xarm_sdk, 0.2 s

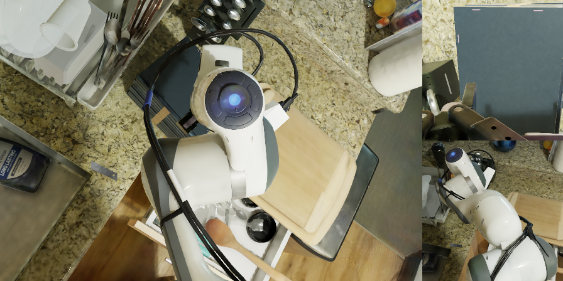R 654 -24 282, 27 -25 -93, -67 65 -37, 87. Camera 425 240 1000, 19 -35 -92, 3 -93 36
arm.set_servo_cartesian([654.0, -24.0, 282.2, -158.6, 0.7, -133.9])
arm.set_gripper_position(841)

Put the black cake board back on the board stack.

arm.set_servo_cartesian([639.8, -20.5, 276.6, -159.8, 0.0, -132.6])
arm.set_gripper_position(850)
